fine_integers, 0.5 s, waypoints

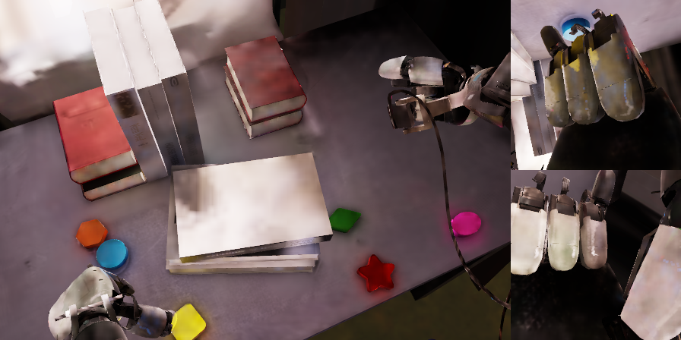R 513 -373 171, 97 19 -12, -2 61 80, 48, tips 38 109 72, 41 36 79, 25 77 8, 41 75 -4, 54 73 -18. L 362 136 64, 21 -70 -69, 82 50 -27, 71, tips 34 -119 80, 33 -23 83, 24 -73 13, 39 -71 1, 54 -71 -12. Camera 176 39 738, 43 -20 -88, -42 -91 0
51257,-37261,17148,6348,16501,8332,4756,3804,10895,7249,4147,3639,7877,2513,7657,772,4128,7464,-386,5431,7265,-1767,36217,13626,6374,10867,22268,-7887,7098,3356,-11930,7954,3344,-2287,8342,2388,-7295,1308,3945,-7136,111,5350,-7117,-1208

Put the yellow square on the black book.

52390,-38701,17874,6519,16107,8104,5361,3810,10849,7243,4151,3694,7865,2513,7657,772,4128,7464,-387,5432,7266,-1765,32394,9615,4259,14902,19979,-5593,7700,3368,-11875,7952,3357,-2339,8336,2388,-7295,1307,3945,-7136,111,5351,-7117,-1208
